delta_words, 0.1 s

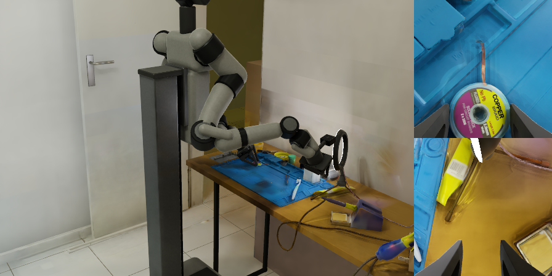R 416 692 1522, 44 80 40, 67 0 -74, 30. L 222 824 1938, 65 75 -13, -18 -1 -98, 48. Base. Camera 837, 0 34 94, 100 0 0

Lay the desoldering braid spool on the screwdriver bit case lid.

R right 0 open 1 L right 1 up 1 tipaway 0 close 7
